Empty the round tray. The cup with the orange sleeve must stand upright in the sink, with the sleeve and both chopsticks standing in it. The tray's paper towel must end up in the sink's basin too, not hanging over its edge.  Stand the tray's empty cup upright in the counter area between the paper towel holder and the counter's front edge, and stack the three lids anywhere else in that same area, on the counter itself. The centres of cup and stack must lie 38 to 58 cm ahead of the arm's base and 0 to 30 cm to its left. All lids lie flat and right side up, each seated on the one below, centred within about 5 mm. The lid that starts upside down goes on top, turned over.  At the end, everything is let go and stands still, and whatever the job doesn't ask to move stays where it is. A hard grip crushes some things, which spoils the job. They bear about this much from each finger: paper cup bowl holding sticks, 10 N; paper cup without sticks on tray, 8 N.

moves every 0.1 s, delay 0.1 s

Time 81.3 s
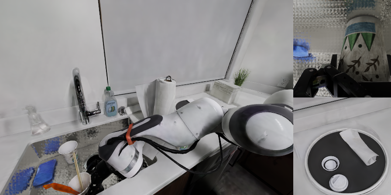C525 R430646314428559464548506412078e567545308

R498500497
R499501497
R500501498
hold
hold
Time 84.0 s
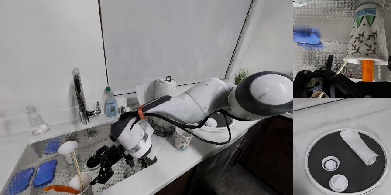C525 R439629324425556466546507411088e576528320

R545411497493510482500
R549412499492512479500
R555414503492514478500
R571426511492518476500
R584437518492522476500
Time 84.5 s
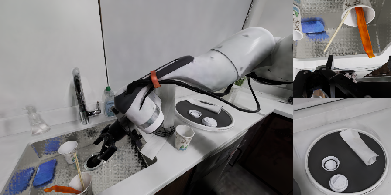C525 R448597326430565470534494406088e585498314

R599457522492525476500
R608472524492526476500
R613484524493526477500
R614489523493526478500
R612490521493526480500
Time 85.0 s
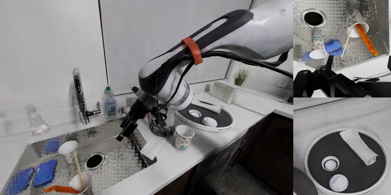C525 R475583337441579484504483402088e600475300

R610489519493526481500
R608487518494526481500
R607487517494526482500
R606486517493527482500
R606487518493527483500
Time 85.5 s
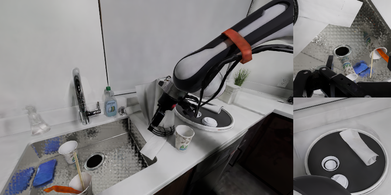C525 R509581349457590495472482406088e615465290

R606489521493527483500
R604491522494527483500
R602495524494528483500
R599498526494529484500
R595503528494533487500
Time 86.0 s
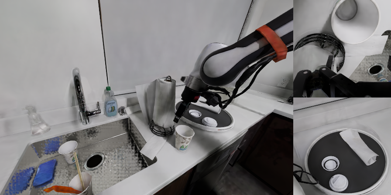C525 R543579360477597501443487419088e628460283

R592506531494536490500
R589511533494538492500
R587514535494539493500
R584518537495540493500
R581521539495540493500
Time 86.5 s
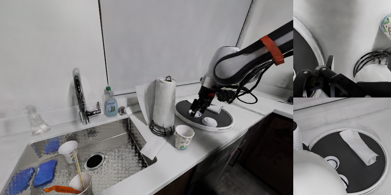C525 R574583376489599504414492450088e632460284

R578524541494540493500
R575525545495540494500
R567528545495537495500
R561531542496533495500
R546539533497524496500
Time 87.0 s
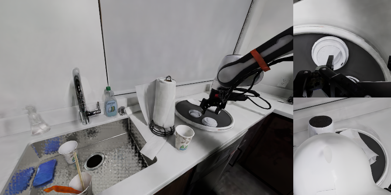C525 R602591391497600502400497492088e632462294

R534545525498515497500
R521543515498509498500
R513538509499507499500
R508524505499506500500
R506511503499505500500
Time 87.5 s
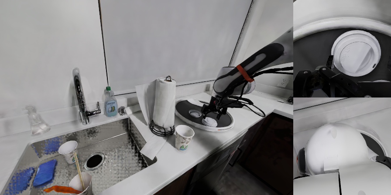C525 R612606398501600501400501504088e629468307

R505502502499505501500
R505497502500505501500
R505496500500505501500
R505497499499505501500
R505498499499505501500
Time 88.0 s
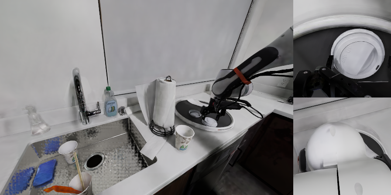C525 R612609400501600501400501505088e629469309

R503498498499504501500
R502498498
R500498497
R500498497
R500498497
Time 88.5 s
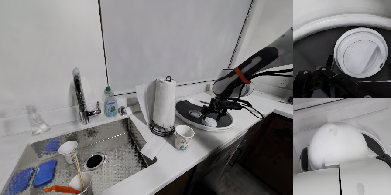C525 R613609400500600500400500509088e629469310

R500498497
R500498498
R499498499
R499499499
hold
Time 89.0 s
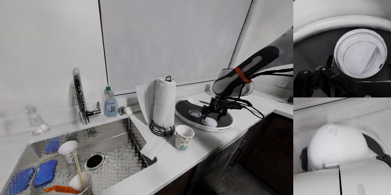C525 R613608399500600500400500509088e629469309

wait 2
R498508500
R497515501
R497515501
R497514502
R497511503
R496508505
R496507505502499500477
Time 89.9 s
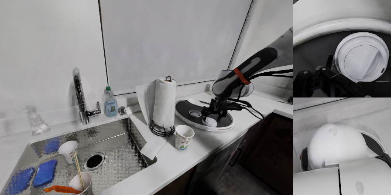C525 R613610398500600498400501509088e629469310

R496507506502499500477
R497507505502500500481
R498506504501500500489
R499506502500500500489
R500505501500500500489
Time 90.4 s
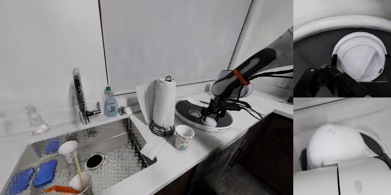C525 R613610399500600500400500509076e629470310

R500505501
R500505500
R500505500
R500505500
R500498500
R500490500
R498480499
R497469497
R494465494
R492463490
R495471489
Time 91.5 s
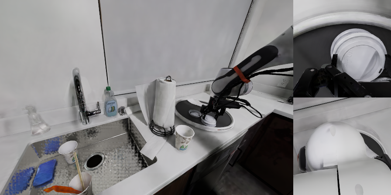C525 R611606401499600501400499508076e629469309

R498479490
R502486491
R505490491
R505490491
R505490491
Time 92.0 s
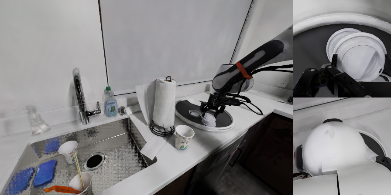C525 R609602400499600501400499509076e629467306

R505490493
R504492494
R504495496
R503499498
R502501499
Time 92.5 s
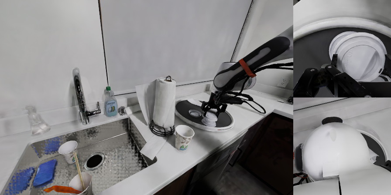C525 R609599398500600500400500509076e630466304

R502502501
R501502502
R501501503
R500501503
R500501503
R500501503
R500501503
R500501503
R500501503
R500501503
R500501503
R499501502
R499502502
R499502502
R499502501
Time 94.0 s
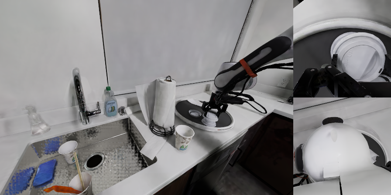C525 R610599398500600500400500509076e630466303

hold
hold
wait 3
R492499491
R484499482
R469500463
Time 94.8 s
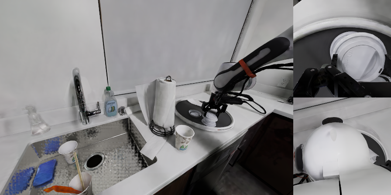C525 R609600398500600500400500508076e630466303

R456500446
R447502432
R444504425
R451509430
R460515438
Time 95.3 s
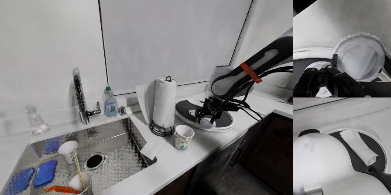C525 R591603381500600499400500507076e627464298

R478520458
R491525474
R501523487
R504522493
R503520495
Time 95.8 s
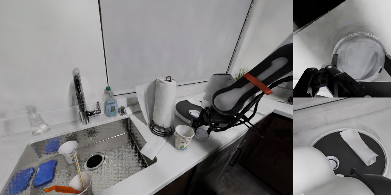C525 R583611369500600500400500507076e625464297

R503518495
R503513496
R503508496
R503503496
R503500497
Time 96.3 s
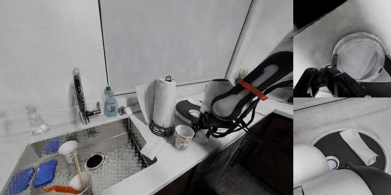C525 R583616368500600500400500507076e623466301

R503499497
R503499497
R502499497
R501499497
R500498498
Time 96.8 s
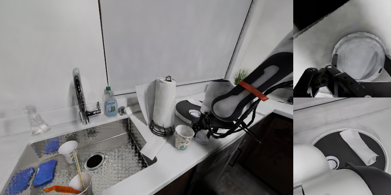C525 R583617368500600500400500509076e623466301

R500498498
R500497499
R500498499
R500498500
hold
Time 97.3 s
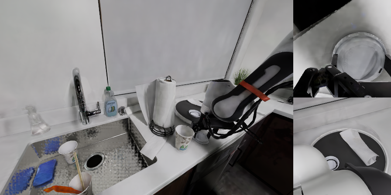C525 R583616368500600500400500509076e623466300

hold
hold
hold
R500500499499500500514
R500500499499500500512
R500500499499500500512
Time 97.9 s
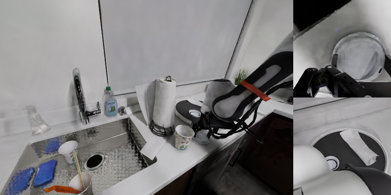C525 R583616368500600500400500509080e623466300

hold
R500500499
hold
hold
R500500500
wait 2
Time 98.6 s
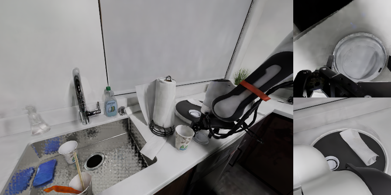C525 R583616367500600500400500509088e623466300

hold
R499489501
R499478501
R505462507
R510450513
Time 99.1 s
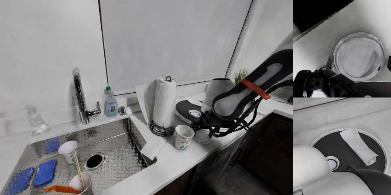C525 R584614367500600499400501509088e624465298

R526447529
R541449543
R554465556
R561481563
R557501562
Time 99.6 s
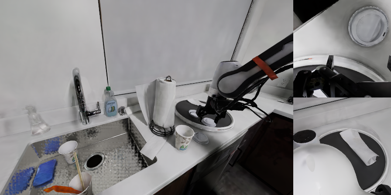C525 R595596379500600500400500510088e631462291

R551516559
R537535548
R525549538
R513551527
R506549521
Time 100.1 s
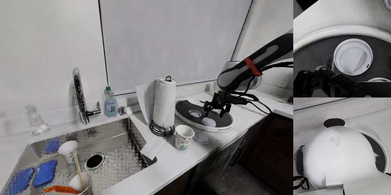C525 R612600395500600499400500510088e631465301

R502535516
R501522513
R501512512
R501507511
R501506510
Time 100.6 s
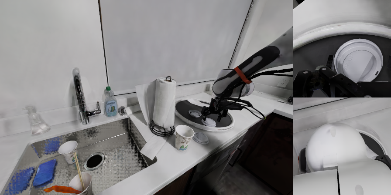C525 R612609397500600498400500510088e629469309

R501506509
R501507507
R501506505
R500504503
R499502502
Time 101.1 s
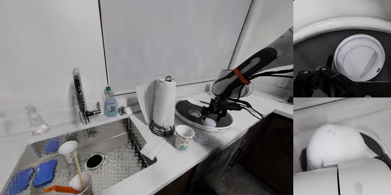C525 R613610399500600499400500509088e629469310

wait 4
R500499498
R500499498
R500499498
R501499498
R501499498
R501499498
R500499498
R500499498
R500499498
R500499498
R500499498
R500503500
R500508503
R500512505
R500516507
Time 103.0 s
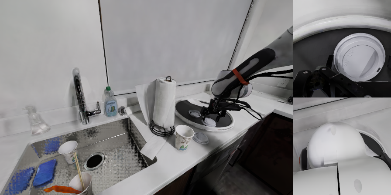C525 R613611399500600499400500509088e628470311

R500515508
R499512508
R499509509
R499506509
R499505509501500500478
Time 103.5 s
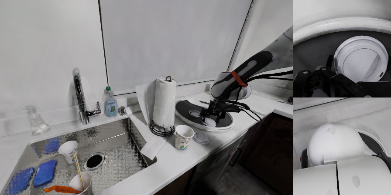C525 R613613399500600499400500509088e628471312

R499505509501500500478
R499505508501500500481
R500507504500500500488
R500506503500500500488
R501506502500500500488
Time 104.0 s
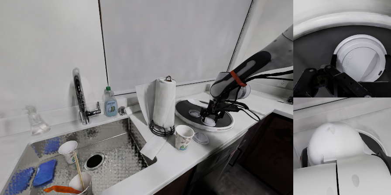C525 R612613401500600500400500509078e628471313

R500506501
R500506500
R500506500
R500506500
R500497500
R500488500
R498476498
R495464495
R492459491
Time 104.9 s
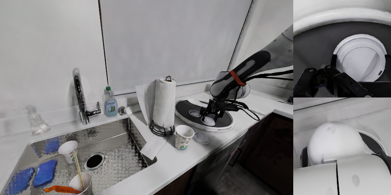C525 R612612402499600501400499509077e628471313

R490457487
R492467486
R496477487
R499487487498501497490
R501492488498501497490
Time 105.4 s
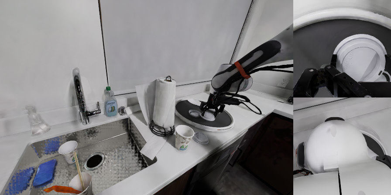C525 R609602402498600501400498508077e629468307

R501493488498501497490
R501493489499501497490
R501492491
R502493493
R503495495
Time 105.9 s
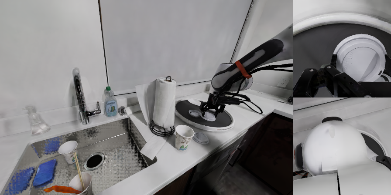C525 R609601400500600500400500508077e629467306

R503498498
R502500499
hold
R500502501
R499501502
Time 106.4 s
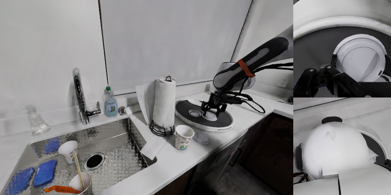C525 R609600399501600500400501509077e630466304

R499501502
R499501502
R499501502
R500501503
R500501503
R500501503
R500501503
R500501503
R500501503
R500501503
R500501502
R500501502
R500501501
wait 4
R493500492
R485500483
R469500463
R456500445
R447501430
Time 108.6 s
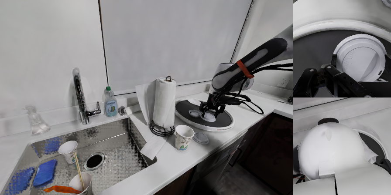C525 R605601396501600499400501508077e629466303

R444501422
R452505427
R460509434
R477516454
R491521471
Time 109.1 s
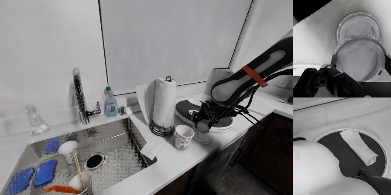C525 R584605373500600499400501507077e626464296

R501521484
R504520491
R503519494
R503518495
R502513496
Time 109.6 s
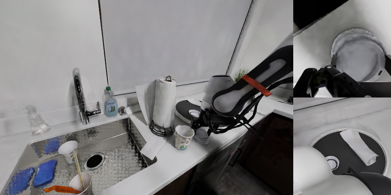C525 R582612368500600500400500507077e624465298

R502507496
R502503496
R502500496
R502499497
R502499496
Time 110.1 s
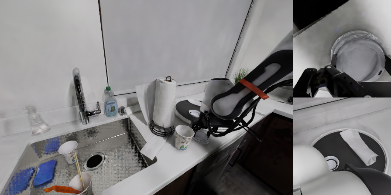C525 R583615368500600500400500507077e623466300

R502499496
R502499496
R502499497
R501498498
R501498498
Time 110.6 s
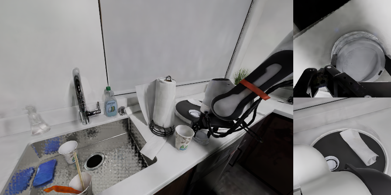C525 R583615368500600500400500509077e623466300

R501498498
R500498499
hold
hold
hold
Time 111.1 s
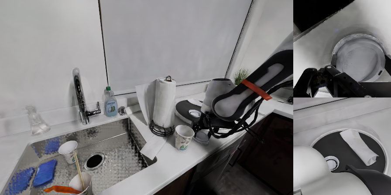C525 R583615367501600500400500508077e623465299

hold
hold
hold
R501500501499501500514
R500500500499501500511
R500500500499500500511
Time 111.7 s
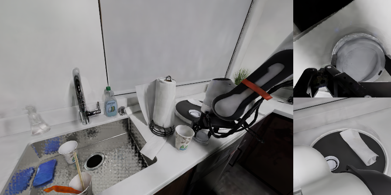C525 R583615367500600500400500509081e623465299

hold
hold
hold
hold
hold
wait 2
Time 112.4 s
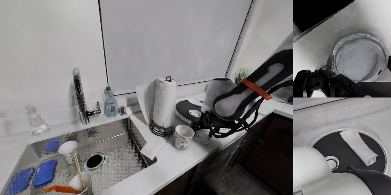C525 R583615367501600500400501509088e624465299

hold
R499489501
R499477501
R505466504499491496500
R511459507499483492500
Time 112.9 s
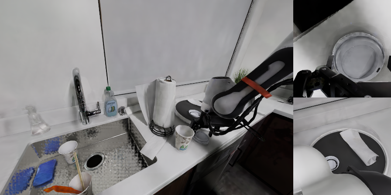C525 R583612367501600499400501509088e624465298

R523459513497467484500
R532463519496456478500
R537468524494448474500
R537473528493445472500
R531479532493443471500
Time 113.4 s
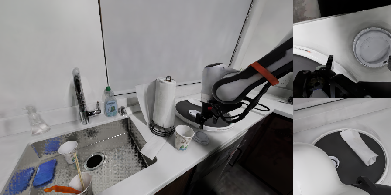C525 R592598372524597498409522465088e627462292

R525483534493443471500
R516492538492442471500
R509498540491442470500
R501506543491442470500
R494511546491442470500
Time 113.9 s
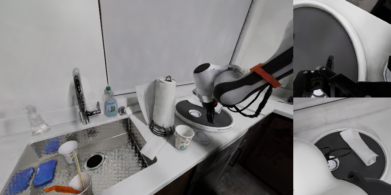C525 R603590383553583519467541415088e625463294

R488517548491442470500
R483521551491442470500
R479524552490441471500
R476527551490441471500
R477529548489442472500
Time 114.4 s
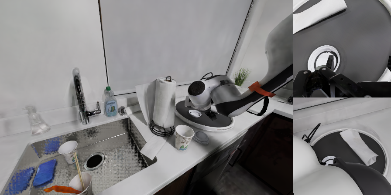C525 R602592401557563553545529416088e620467302

R478531544489444473500
R481537534490456479500
R484544525492469486500
R485548514493481492500
R485551507494488496500
